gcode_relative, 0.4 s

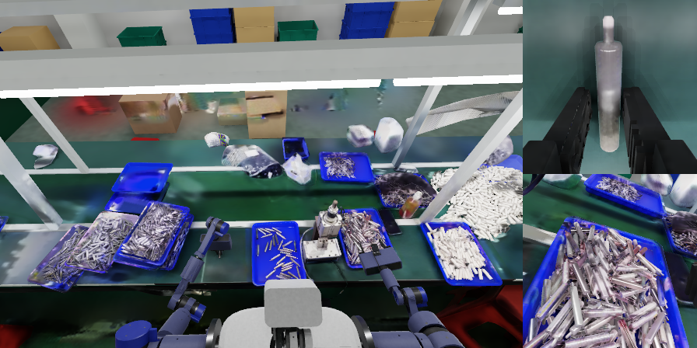R 456 -439 194, 93 -2 -36, 9 -95 28, 82. L 517 308 16, -6 0 -100, -1 -100 0, 15. Camera -92 42 1310, 67 2 -74, -1 -100 -3

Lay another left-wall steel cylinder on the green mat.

T2 G91 G1 X-3.1 Y0.8 Z16.5 A0.0 B0.0 C0.0 S15.0
